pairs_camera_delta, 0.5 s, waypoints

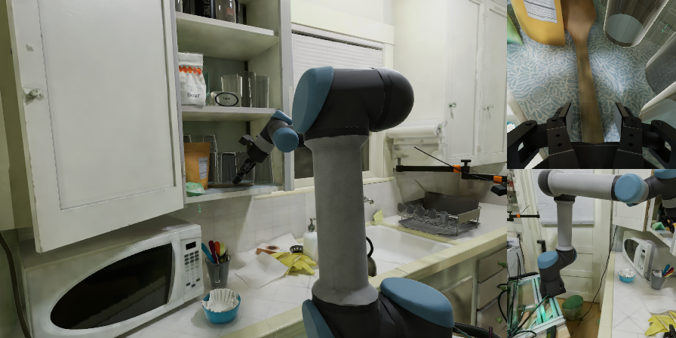R -58 40 1046, -57 77 29, 21 -20 96, 45. Camera 526, -3 -100 -9

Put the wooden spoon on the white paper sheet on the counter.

position x=+0 y=+9 z=+0 rotation rx=-0.5 ry=+0.0 rz=-0.3 grip=-40
